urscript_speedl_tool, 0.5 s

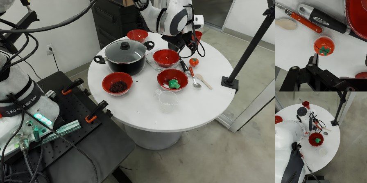R 269 481 722, 34 92 19, -55 3 84, 83. Camera 594, -3 75 66, 100 4 0

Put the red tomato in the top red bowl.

speedl(in_tool([-0.008, -0.035, 0.023, 0.02, 0.00, 0.02]), a=5)
rq_move(14)
